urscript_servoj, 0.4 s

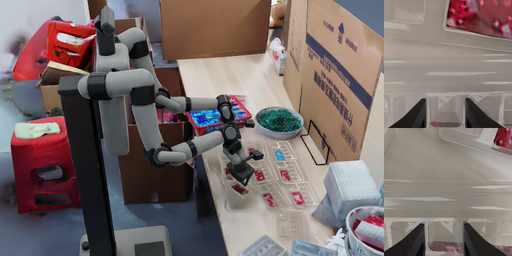R joints -7 18 -18 -100 -19 79 -38, 519 -178 83, 21 10 -97, 45 -89 0, 28. L joints -6 -17 6 -75 -23 68 -8, 568 134 41, 29 0 -96, -2 -100 0, 28. Torso joints 709. Base. Camera 101 -1495 1283, 13 82 -56, 99 -16 0
servoj([-0.1146, 0.3084, -0.3102, -1.7540, -0.3260, 1.3870, -0.6618]) # right
rq_move(176) # right
servoj([-0.1067, -0.2930, 0.1054, -1.3145, -0.4020, 1.1797, -0.1394]) # left
rq_move(175) # left
set_torso([0.709])
set_base([0.000, 0.000, 0.0000])

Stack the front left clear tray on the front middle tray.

rq_move(182) # right
servoj([-0.0396, -0.3006, 0.0123, -1.4960, -0.4042, 1.3155, -0.1232]) # left
rq_move(182) # left
set_base([0.000, 0.000, 0.0010])
